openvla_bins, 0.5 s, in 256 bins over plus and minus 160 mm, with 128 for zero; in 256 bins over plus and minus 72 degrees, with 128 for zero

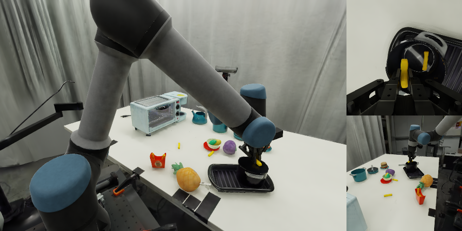R 335 172 630, 25 88 40, -95 30 -9, 11. Camera 509, -1 -93 -36

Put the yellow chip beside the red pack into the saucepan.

132 145 136 128 129 128 0
